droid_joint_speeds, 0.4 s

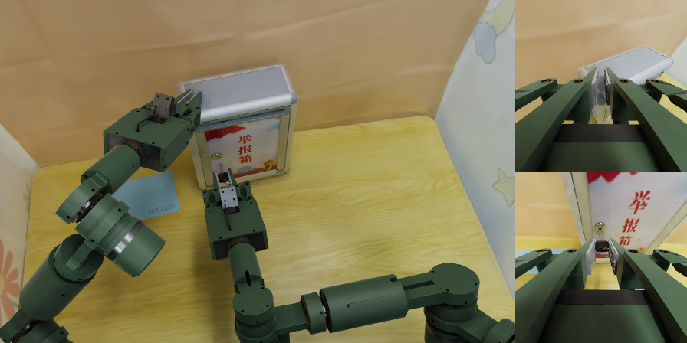R joints 145 -117 -3 67 -3 -89 -91, 517 63 143, 86 8 -50, 10 -99 1, 21. L joints -122 -100 144 -117 12 92 -32, 595 102 303, 79 -35 -50, -41 -91 0, 9. Camera 67 47 953, 49 -6 -87, -11 -99 0

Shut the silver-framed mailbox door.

[-0.05, 0.11, 0.01, 0.19, -0.05, -0.12, 0.01, 0.77, 0.01, -0.02, -0.01, 0.00, 0.01, 0.01, 0.02, 0.90]
